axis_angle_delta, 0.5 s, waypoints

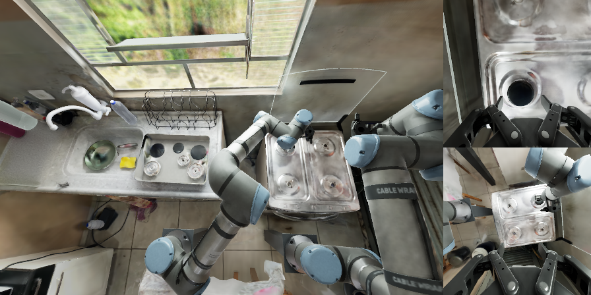R 391 -449 411, 0 0 -100, 99 -16 0, 80. L 577 -303 56, -1 0 -100, -100 1 1, 88. Camera 145 -1 1083, 37 9 -93, 3 -100 -8

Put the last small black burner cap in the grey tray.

right position: 0.0 0.0 0.0; rotation: -0.06 -0.01 1.00 0.1; gripper: 8.0
left position: 0.1 -0.3 -2.3; rotation: -0.56 -0.37 0.74 0.1; gripper: 8.4
